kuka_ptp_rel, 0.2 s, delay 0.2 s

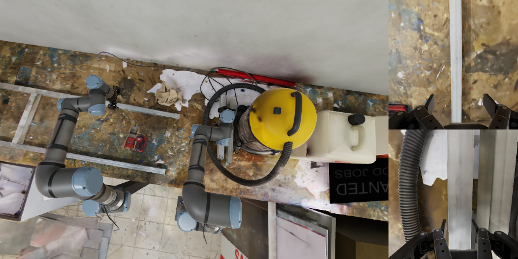R joints -90 -114 -99 -57 87 -5, 604 -433 89, 0 -6 -100, 8 -99 6, 48. L joints -78 -114 -85 -71 90 -76, 654 282 173, 0 0 -100, 100 -4 0, 88. Camera 360 -269 1311, 16 2 -99, 15 -99 0

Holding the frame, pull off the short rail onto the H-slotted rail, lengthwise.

R: PTP_REL {A1 0.65, A2 2.66, A3 2.34, A4 -5.36, A5 0.02, A6 0.66}
R: GRIP(62.8)
L: GRIP(87.3)
